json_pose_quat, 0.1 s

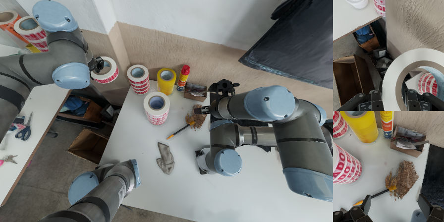R 249 -247 270, 34 0 -94, 0 -100 0, 87. L 499 280 288, 26 22 -94, 64 -77 0, 36. Camera 77 7 751, 37 -12 -92, -15 -99 7
{"right": {"position": [0.249, -0.247, 0.270], "rotation": [0.000, 0.985, -0.001, 0.172], "gripper": 0.087}, "left": {"position": [0.499, 0.280, 0.288], "rotation": [0.058, -0.926, -0.336, -0.162], "gripper": 0.036}}

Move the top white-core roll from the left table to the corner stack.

{"left": {"position": [0.494, 0.173, 0.248], "rotation": [0.058, -0.926, -0.336, -0.163], "gripper": 0.000}}
